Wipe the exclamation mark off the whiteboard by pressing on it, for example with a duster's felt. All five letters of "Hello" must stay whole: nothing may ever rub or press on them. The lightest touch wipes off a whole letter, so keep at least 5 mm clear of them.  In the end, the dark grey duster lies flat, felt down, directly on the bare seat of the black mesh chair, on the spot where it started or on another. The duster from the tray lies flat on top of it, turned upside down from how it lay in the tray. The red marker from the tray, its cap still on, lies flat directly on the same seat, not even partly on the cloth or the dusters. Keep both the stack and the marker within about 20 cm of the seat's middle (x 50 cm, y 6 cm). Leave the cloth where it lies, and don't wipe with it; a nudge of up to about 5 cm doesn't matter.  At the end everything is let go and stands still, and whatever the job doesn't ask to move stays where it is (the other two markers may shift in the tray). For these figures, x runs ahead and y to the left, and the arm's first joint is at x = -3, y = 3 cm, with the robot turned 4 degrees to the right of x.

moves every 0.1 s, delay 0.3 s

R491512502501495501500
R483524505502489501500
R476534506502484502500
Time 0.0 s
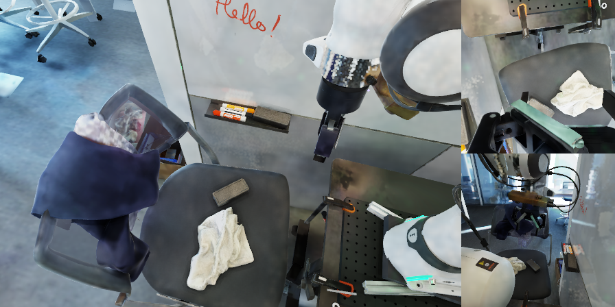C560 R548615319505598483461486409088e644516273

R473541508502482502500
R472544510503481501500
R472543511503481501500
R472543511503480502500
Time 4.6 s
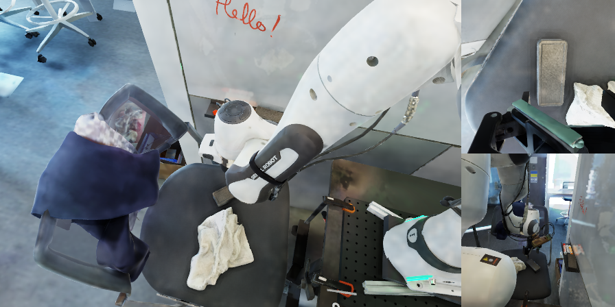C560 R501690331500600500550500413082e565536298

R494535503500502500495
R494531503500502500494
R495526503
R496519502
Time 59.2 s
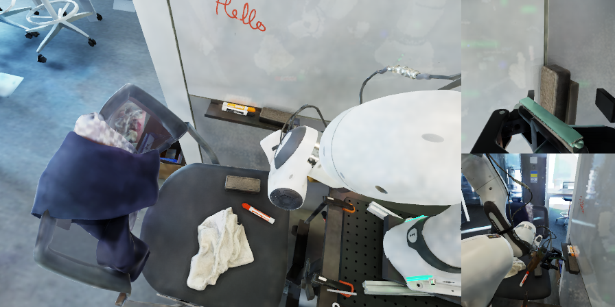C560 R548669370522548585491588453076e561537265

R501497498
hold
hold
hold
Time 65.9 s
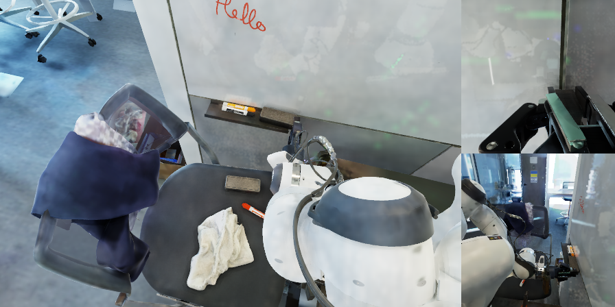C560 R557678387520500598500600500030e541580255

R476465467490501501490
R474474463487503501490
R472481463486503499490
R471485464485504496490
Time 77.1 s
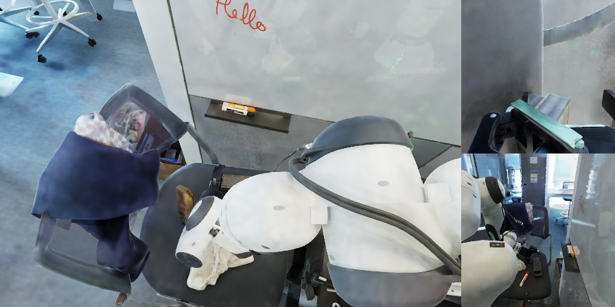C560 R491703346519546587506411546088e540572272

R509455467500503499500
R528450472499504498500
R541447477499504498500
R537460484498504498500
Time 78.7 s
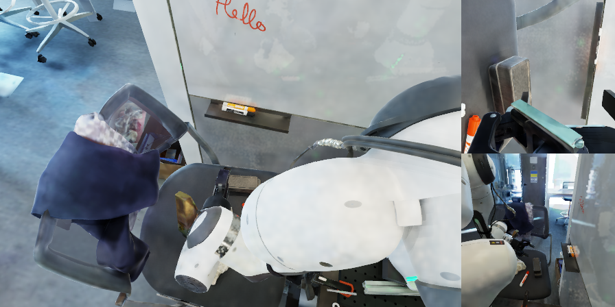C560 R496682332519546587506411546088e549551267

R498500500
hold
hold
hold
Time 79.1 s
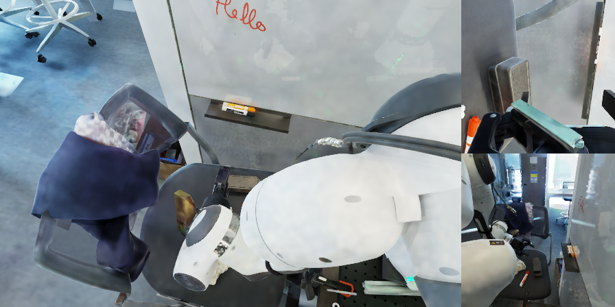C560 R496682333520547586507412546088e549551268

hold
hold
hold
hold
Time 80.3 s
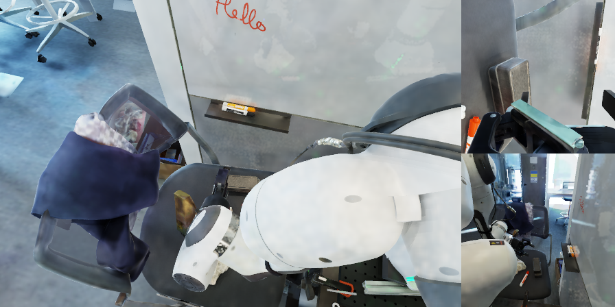C560 R496682333519547586507412546088e549551268

done
